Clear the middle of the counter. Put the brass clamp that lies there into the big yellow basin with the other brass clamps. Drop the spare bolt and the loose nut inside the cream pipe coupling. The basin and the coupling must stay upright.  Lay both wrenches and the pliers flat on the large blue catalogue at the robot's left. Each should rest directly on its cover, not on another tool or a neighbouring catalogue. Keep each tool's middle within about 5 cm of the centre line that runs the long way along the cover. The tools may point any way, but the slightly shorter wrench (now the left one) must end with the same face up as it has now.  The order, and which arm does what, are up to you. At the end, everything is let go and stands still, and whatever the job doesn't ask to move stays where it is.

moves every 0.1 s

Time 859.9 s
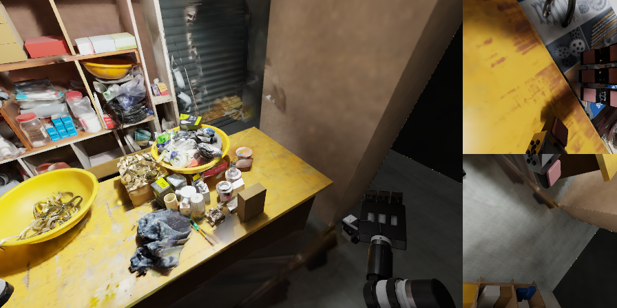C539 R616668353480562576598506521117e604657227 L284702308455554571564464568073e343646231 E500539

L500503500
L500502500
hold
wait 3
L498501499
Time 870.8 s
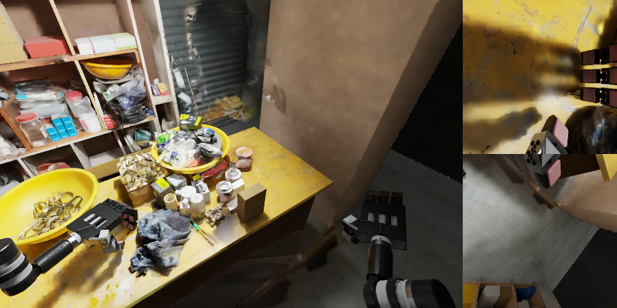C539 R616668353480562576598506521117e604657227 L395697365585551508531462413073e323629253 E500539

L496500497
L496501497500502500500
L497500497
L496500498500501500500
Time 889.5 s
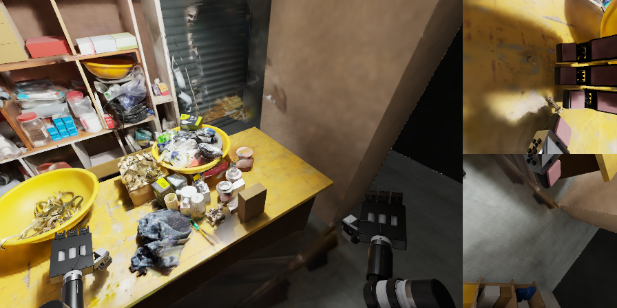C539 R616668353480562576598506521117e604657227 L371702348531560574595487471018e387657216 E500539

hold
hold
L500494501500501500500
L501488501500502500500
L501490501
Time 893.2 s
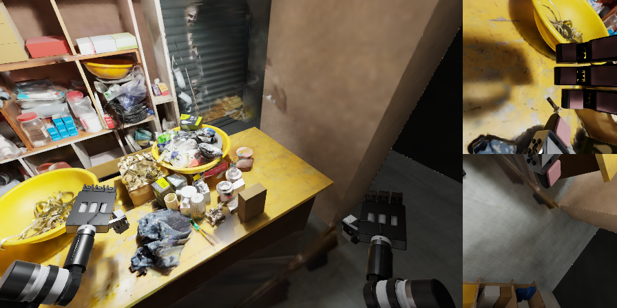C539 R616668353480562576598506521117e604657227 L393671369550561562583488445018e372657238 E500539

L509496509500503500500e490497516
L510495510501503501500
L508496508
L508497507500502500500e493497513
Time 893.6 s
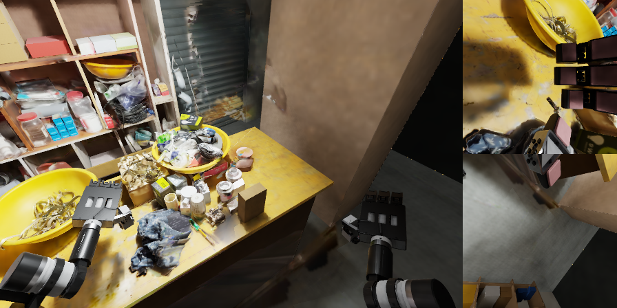C539 R616668353480562576598506521117e604657227 L397670373552561560581489442018e370656243 E500539

L510498508500503500500e490495516
L509497510
L509497509500502500500
L510497509500503500500
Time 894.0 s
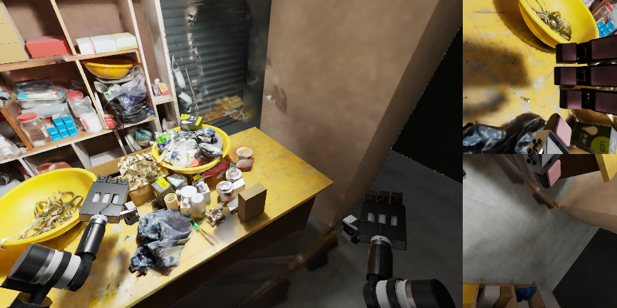C539 R616668353480562576598506521117e604657227 L401669377554561558578489439018e369655249 E500539

L508498508
L509498508500502500500e494495514
L510498509500503501500e492494516
L509497510500503501500
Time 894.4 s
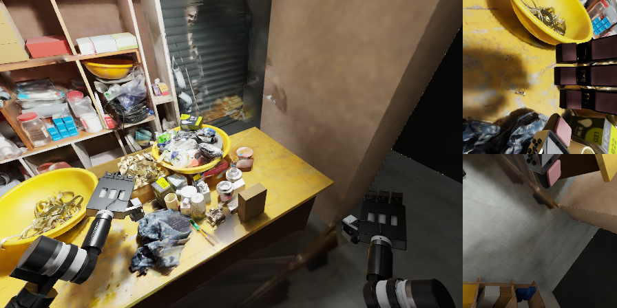C539 R616668353480562576598506521117e604657227 L405668380555562556576490436018e367653254 E500539

L510498509500503500500
L510498509
L508499507500502500500
L509499507e496495512
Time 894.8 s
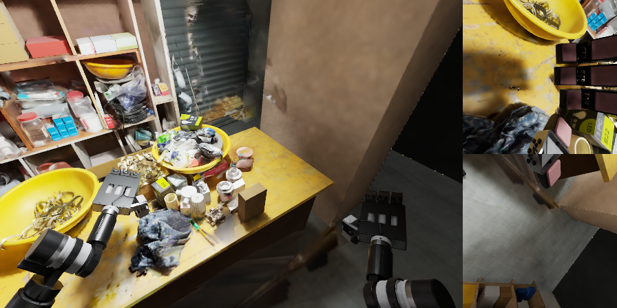C539 R616668353480562576598506521117e604657227 L409668384557561554574489434018e368652258 E500539

L509499509500502501500e496494514
L510498510500503501500
L510499509500503500500
L510499509
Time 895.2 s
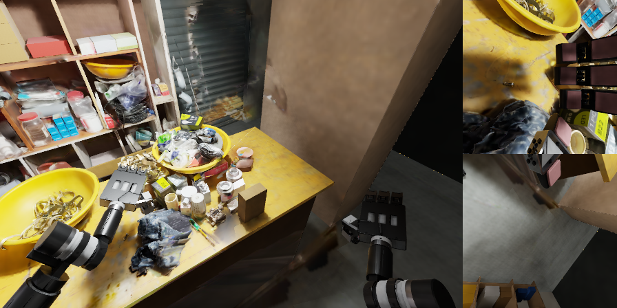C539 R616668353480562576598506521117e604657227 L413668388559562552572490431018e368650264 E500539

L508499508500502500500
L509499508500503500500
L509500509
L510500509501502500500
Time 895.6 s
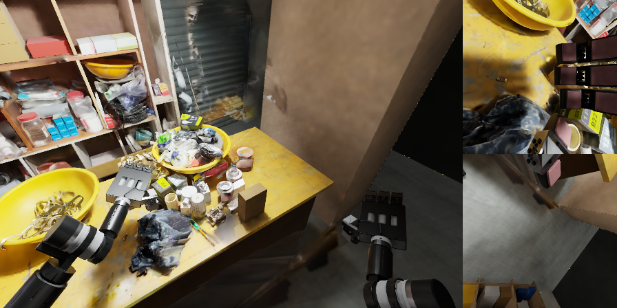C539 R616668353480562576598506521117e604657227 L417668392561562550569490429018e369649267 E500539

L511499509501503500500e498494512
L510500509500503501500e498493514
L507499508
L508499507500502500500
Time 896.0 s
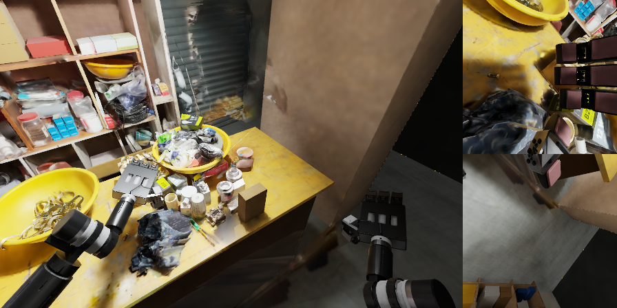C539 R616668353480562576598506521117e604657227 L421668396562562548567491426018e370647272 E500539

L510500508
L510501509500502500500
L511500509500503500500
L510500509500503500500
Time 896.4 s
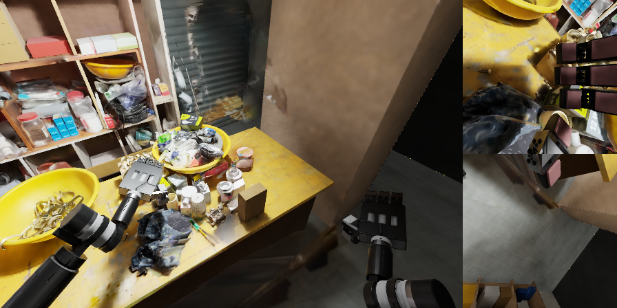C539 R616668353480562576598506521117e604657227 L425669400564562546564491424018e372646275 E500539

L508500507
L508500508500502501500
L510500509500503501500
L509500508
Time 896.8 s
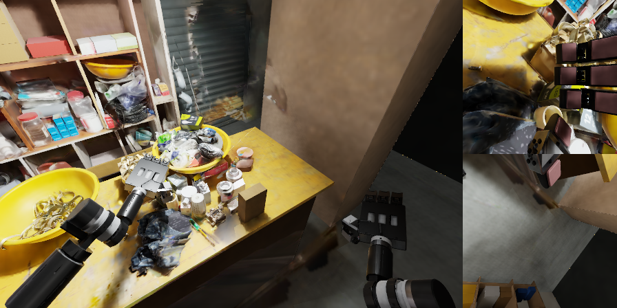C539 R616668353480562576598506521117e604657227 L429669403565563544561491422018e373644279 E500539

L508500507500502500500
L507500506
L506500506500501500500
L506500505500502500500
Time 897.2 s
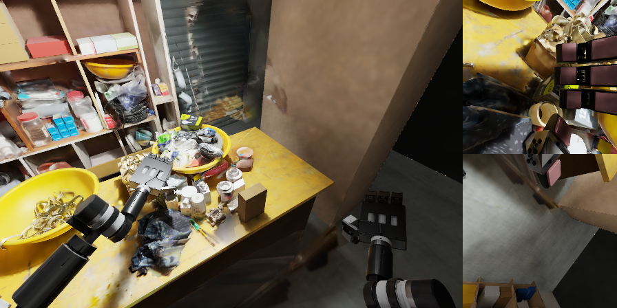C539 R616668353480562576598506521117e604657227 L432670406566563542559491420018e375643281 E500539

L505500504
L504500504
L504500503500501500500
L504500503
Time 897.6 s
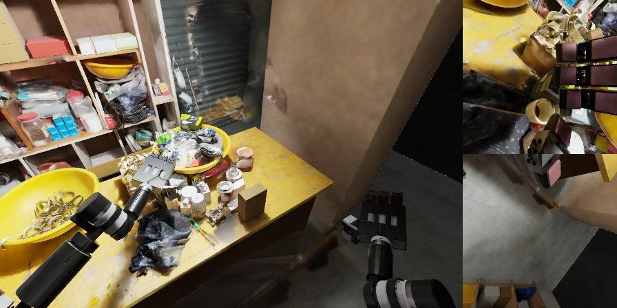C539 R616668353480562576598506521117e604657227 L434670408566563541558491419018e376642283 E500539

L504500503500501500500
L504500503
L503500503
L503500502501501500500
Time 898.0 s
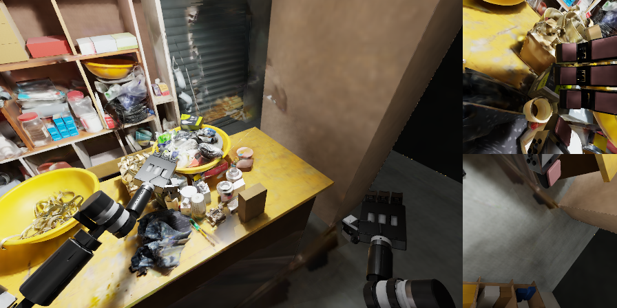C539 R616668353480562576598506521117e604657227 L435670409567562540557491419018e377641284 E500539

L502500502
L502500502
L502499502
L502499501500501500500
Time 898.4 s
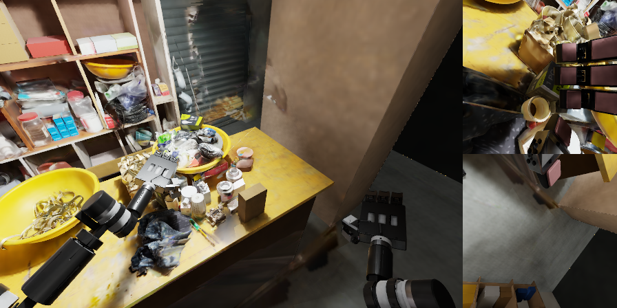C539 R616668353480562576598506521117e604657227 L436670410567562540557491418018e378641284 E500539

L502500501
L501500502
L502500502
L502500501
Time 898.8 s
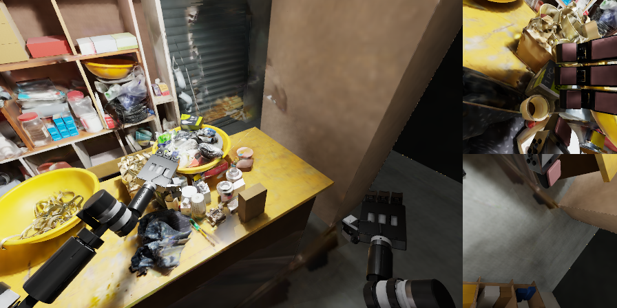C539 R616668353480562576598506521117e604657227 L437671411567562540556491418018e378641285 E500539

L502499501500501500500
L502499502
hold
L502500501
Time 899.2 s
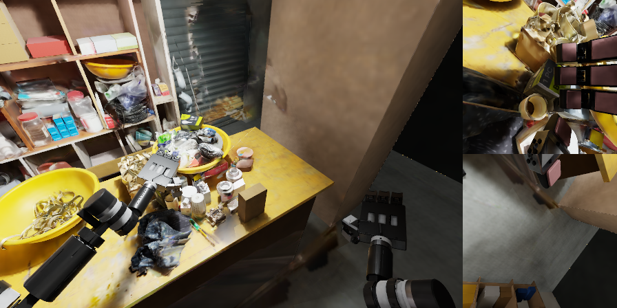C539 R616668353480562576598506521117e604657227 L437671411568562539556491417018e378640285 E500539

hold
hold
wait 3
L496497501501501500500e493498501
L484492503503503499500e479498499
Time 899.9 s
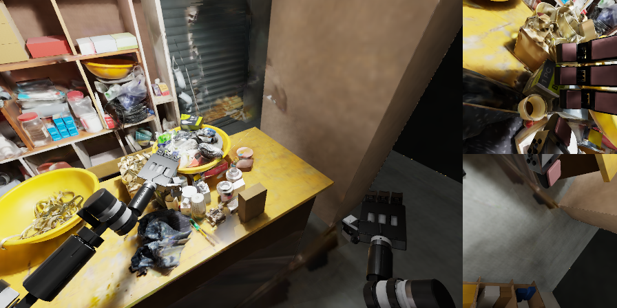C539 R616668353480562576598506521117e604657227 L436670412569561539554492416018e375640285 E500539

L470486503506505498500e463497494
L460482498508508498500e448495488
L451483489508511499500e437492482
L450487477506513500500e432487475
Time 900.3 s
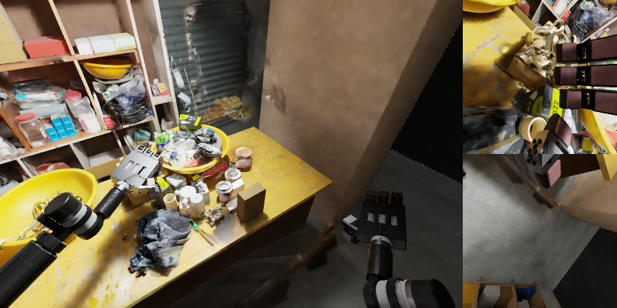C539 R614669354479562576597506521117e602658228 L418663409577554534541500409018e351638279 E500539

L452492463503515501500e431482469
L454501451499516502500e433477464
L458508442495516504500e440474461
L459513440493514505500e446471462
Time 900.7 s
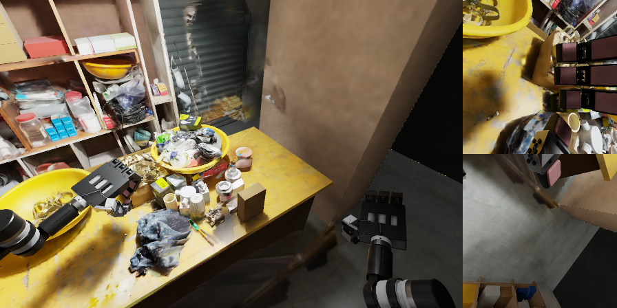C539 R614669354479562576597506521117e602658228 L401664385581557512517497401018e325629263 E500539

L468512443492511503500e460475465
L474511454492508502500e472480471
L483508473495505503500e484488483
L493503491e495495494
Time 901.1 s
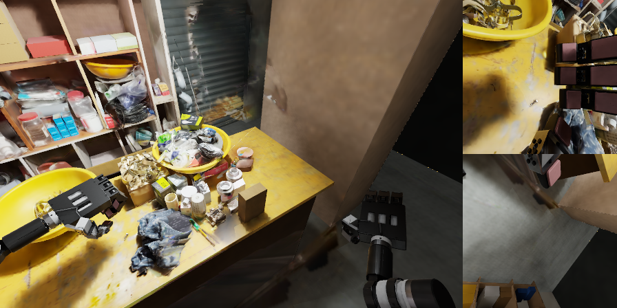C539 R616668353480562576598506521117e604657227 L394667368580559497506487401018e316621252 E500539

hold
hold
hold
hold
L500505501500500500529
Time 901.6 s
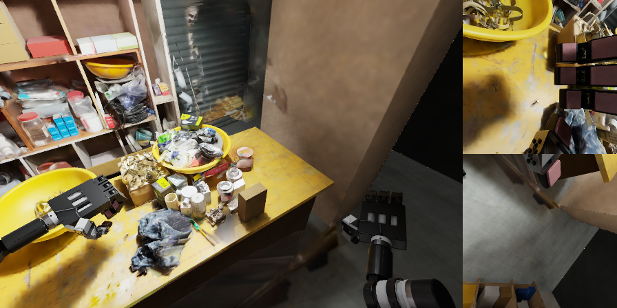C539 R616668353480562576598506521117e604657227 L394668368580560497506487401029e316621252 E500539

L499511502500500500529
L500513502500499499508
L500513502
L500514501
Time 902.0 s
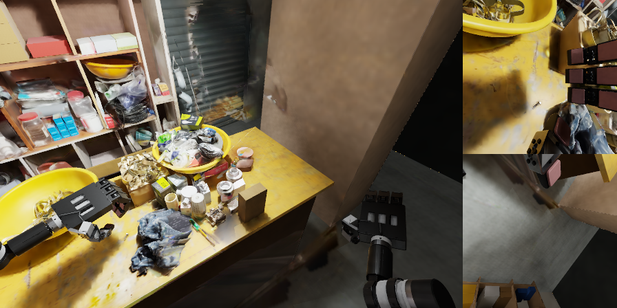C539 R616668353480562576598506521117e604657227 L394672369580560498507488401047e319625251 E500539

L499513502
L499511502
L500512502
L500513502
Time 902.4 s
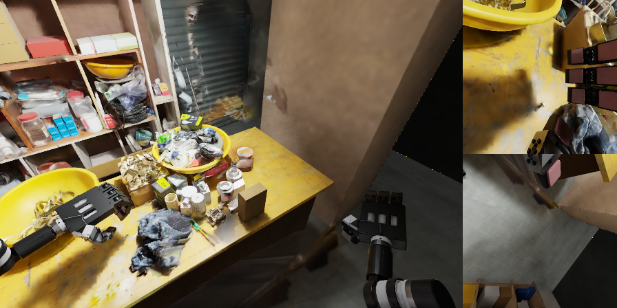C539 R616668353480562576598506521117e604657227 L393679370580560498507488401047e323630251 E500539

L500513502
L500513502
L500512502
L500510501
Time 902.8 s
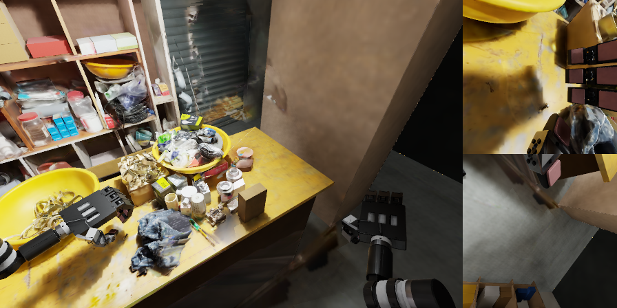C539 R616668353480562576598506521117e604657227 L393684371580560498507488401047e327633251 E500539

L500509501
L500508501
L501507501
L502506501
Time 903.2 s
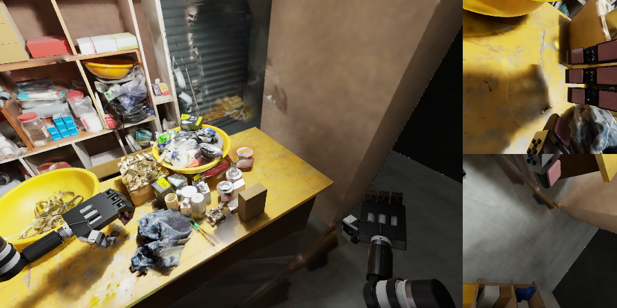C539 R616668353480562576598506521117e604657227 L393688371580559498507488401047e329635252 E500539

L502506501
L501506501
L501505500
L501504500
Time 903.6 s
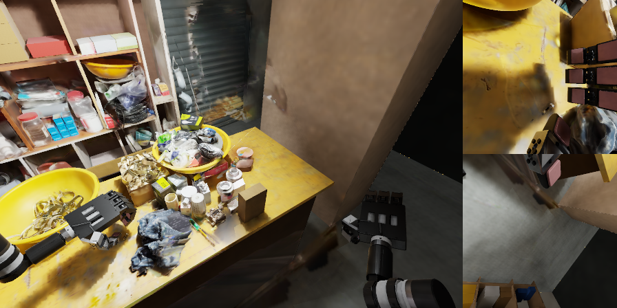C539 R616668353480562576598506521117e604657227 L394690372580559498507488401047e331636252 E500539

L501504501
L501504501
L500503500
L500502500
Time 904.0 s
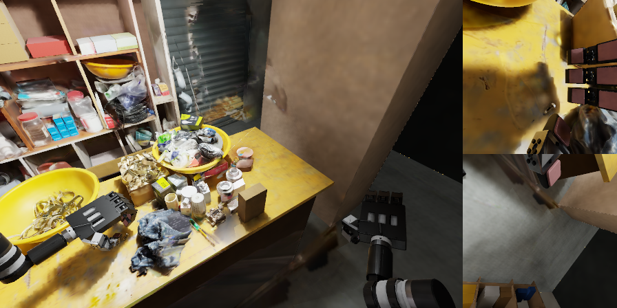C539 R616668353480562576598506521117e604657227 L394692372580559498507488401047e332637252 E500539

L501502500
L501502500
L500502501
L500502501
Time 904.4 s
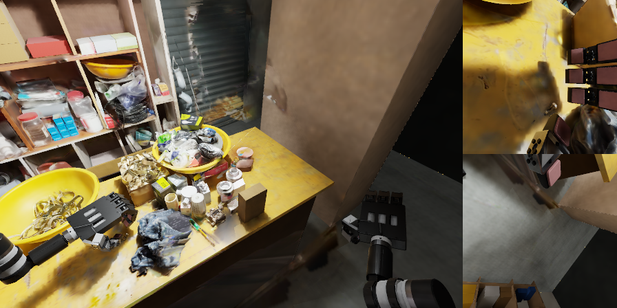C539 R616668353480562576598506521117e604657227 L394693372580559498507487401047e332637253 E500539

L501502500
L501502500
hold
L500501500
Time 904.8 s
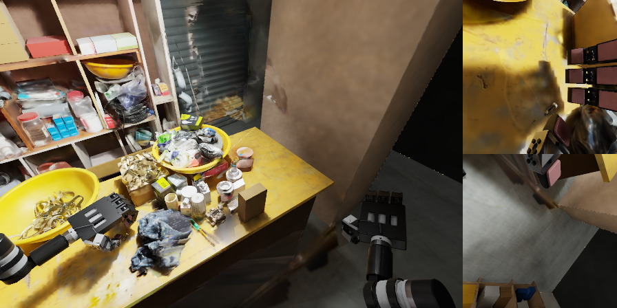C539 R616668353480562576598506521117e604657227 L394694372580559498507488401047e333638253 E500539

L500502500
L501502500
L501502501
hold
